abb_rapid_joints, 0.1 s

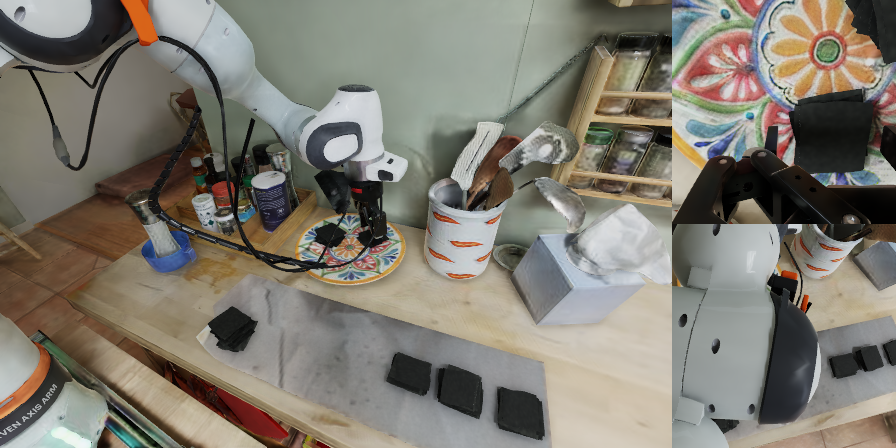R joints -8 35 -16 -104 12 142 11, 613 -264 28, 4 -5 -100, 68 73 -1, 76. Camera 34 -536 524, 68 44 -58, 49 -87 -7
MoveAbsJ [-8.2,35.2,-15.6,-103.7,12.3,141.7,11.1], vmax, fine, tool0;
g_MoveTo 76.3;

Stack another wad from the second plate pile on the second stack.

MoveAbsJ [-9.8,36.6,-14.2,-101.7,13.4,141.4,9.5], vmax, fine, tool0;
g_MoveTo 76.5;
